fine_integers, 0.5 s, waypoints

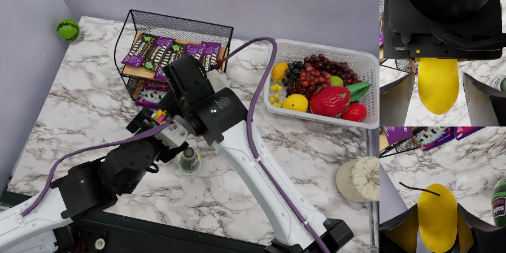R 360 62 214, 44 32 -84, -37 -79 -50, 49. L 321 78 223, 89 -27 -37, -41 -82 -39, 70. Camera 134 -29 779, 32 7 -94, 18 -98 -1
36013,6243,21365,-25653,6637,-5030,4863,32083,7766,22299,-23721,9040,-17073,6979

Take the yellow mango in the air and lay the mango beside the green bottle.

35875,6125,21702,-25574,6653,-5073,2965,32207,8196,21699,-23657,8970,-17085,6178
